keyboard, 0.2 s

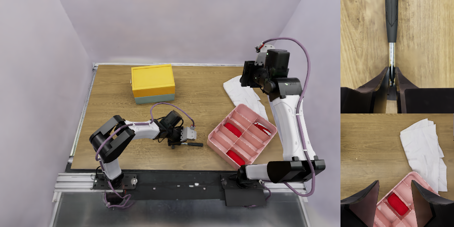R 338 621 524, -3 58 81, 100 0 4, 50. L 61 942 353, 65 76 -5, -7 0 -100, 8. Camera 961, 1 87 49, 100 -1 0

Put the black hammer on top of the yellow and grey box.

L> r3 x8
